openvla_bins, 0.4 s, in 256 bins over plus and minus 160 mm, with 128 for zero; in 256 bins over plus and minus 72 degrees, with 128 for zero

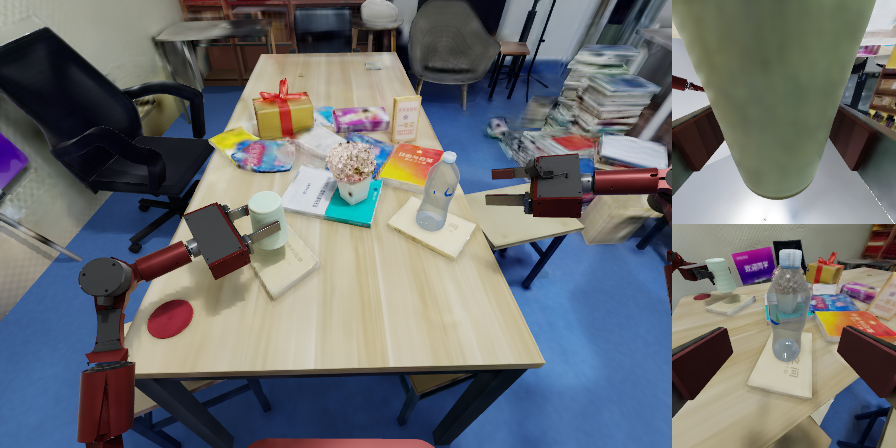R 345 -81 692, -83 -3 55, 44 -63 64, 91. L -151 -16 685, 82 -41 39, -57 -59 57, 72. Base. Head 0 45. Camera 614, -1 -71 -70

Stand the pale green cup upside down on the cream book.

128 128 128 128 128 128 255 138 151 145 125 129 127 88 128 128 128 128 128
